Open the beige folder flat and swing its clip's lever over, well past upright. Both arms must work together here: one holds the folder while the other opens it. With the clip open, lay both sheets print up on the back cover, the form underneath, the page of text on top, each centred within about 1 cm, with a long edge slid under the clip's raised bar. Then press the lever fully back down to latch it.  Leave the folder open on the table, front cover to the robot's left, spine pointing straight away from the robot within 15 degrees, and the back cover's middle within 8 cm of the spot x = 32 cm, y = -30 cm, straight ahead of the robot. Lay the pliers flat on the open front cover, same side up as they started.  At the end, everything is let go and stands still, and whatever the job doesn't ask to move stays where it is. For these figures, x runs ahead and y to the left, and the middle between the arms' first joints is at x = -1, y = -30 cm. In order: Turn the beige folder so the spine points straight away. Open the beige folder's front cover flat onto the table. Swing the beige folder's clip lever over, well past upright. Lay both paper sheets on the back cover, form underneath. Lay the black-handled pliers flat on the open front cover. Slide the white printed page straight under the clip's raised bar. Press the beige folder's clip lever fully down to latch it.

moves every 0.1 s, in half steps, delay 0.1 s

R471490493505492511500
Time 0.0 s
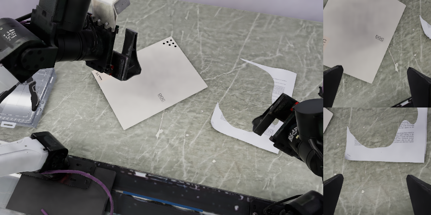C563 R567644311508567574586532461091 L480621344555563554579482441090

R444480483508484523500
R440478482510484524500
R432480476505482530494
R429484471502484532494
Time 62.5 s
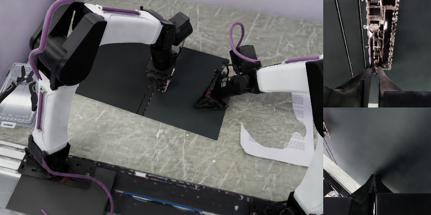C563 R526679345439576524570565470000 L500677362504599515594501465009

R506512492497500495500 L508438516513500495500
R506512492497500495500 L513426526516500492500
R506512490497500495500 L517416535518500491500
R506512490497500495500 L520414548520500491500
R506512490497500495500 L525414560524500490500
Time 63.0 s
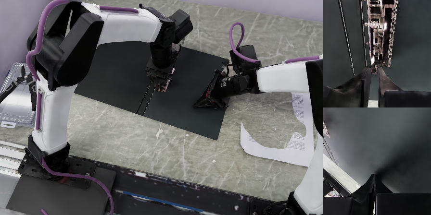C563 R526679345439576524570565470000 L500674362504599516594501465009

R506512492497500495500 L530422569526500487500
R506512492497500495500 L534430578528500487500
R508512490497500495500 L537440588529498484500
R508512490497500495500 L538452594531498484500
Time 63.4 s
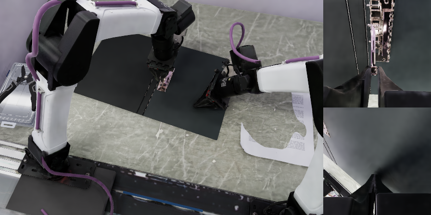C563 R526679346439576524570565470000 L502668367506598519593501464009

R506512490497500495500 L540470595530498486500
R506512490497498495500 L540484595528498489500
R505512488497498495500 L542496601530496488500
R507512488495500495500 L543506607533496485500
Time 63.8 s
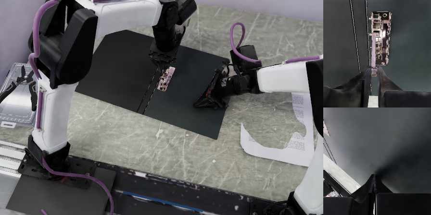C563 R527679346440576525570565470000 L504665371508597522593501463009

R507512488495498495500 L541508599532494486500
R507512488495498495500 L542518603533494485500
R507512488495498495500 L543526607535494485500
R505512486495498495500 L539532599532494486500
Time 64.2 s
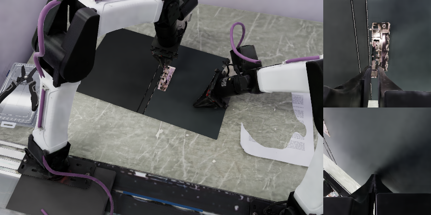C563 R527679346440576525570565470000 L506664377511595528593500464009

R505512488495498495500 L532534577524496490500
R505512488495498495500 L522538554517498496500
R507512488495498495500 L516536537512498499500
R505512488495498495500 L514536530508498500500
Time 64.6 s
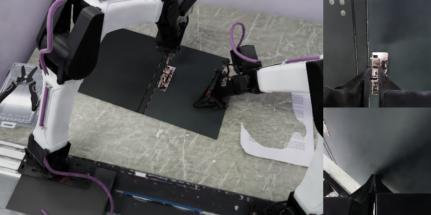C563 R527679346440576525570565470000 L509666385514592537594499465009

R505512488497498495500 L513538528508498498500
R506510490497498495500 L512540524506500499500
R506510490497498495500 L509536520
R506510490497498495500 L508534515
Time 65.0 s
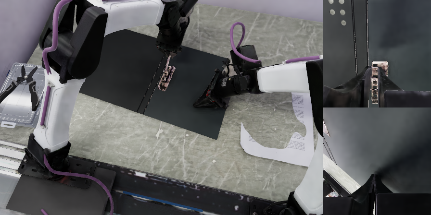C563 R527679346440576525570565470000 L510668388515591539594500465009

R506510490497500495500 L505530511
R506510490497500495500 L504528509
R506510490497498495500 L504526507
R507512488495498495500 L504526507
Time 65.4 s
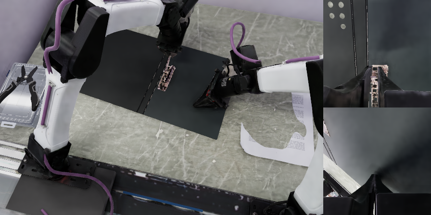C563 R527679346440576525570565470000 L510669388515590540594500465009

R507512488495498495500 L503524505
R506510490497498495500 L500518502
R506510490497498495500 L499510496
R506510490497498495500 L496504493
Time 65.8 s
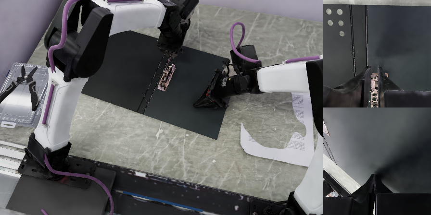C563 R527679346440576525570565470000 L511671390515590542594500465009

R506510490497498495500 L496504493
R506510490497500495500 L496502493
R506510490 L496502491
R506510490497498495500 L496502493
R506510490497498495500 L496502493
R505510488495498495500 L496502493
R506510490497500495500 L496502493
R506510490497500495500 L496502493
R506510490 L496502493
R506510490497498495500 L496502493
R507512488495498495500 L496502493
R507512488495498495500 L496502493
R506510490497498495500 L496502493
R506510490497498495500 L496502493
R506510490497498495500 L498502492
R506510490497498495500 L499502494
R506510490497498495500 L499502494498500500516
R506510490 L497502495498500500516
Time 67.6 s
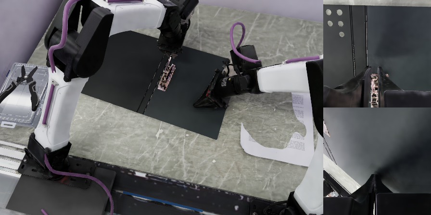C563 R527679346440576525570565470000 L510672390515590540594500465011

R506510490 L500500498500498500514
R506510490 L513484519511498495500
R506510490 L514480523513498493500
R506510490 L515480525513498495500
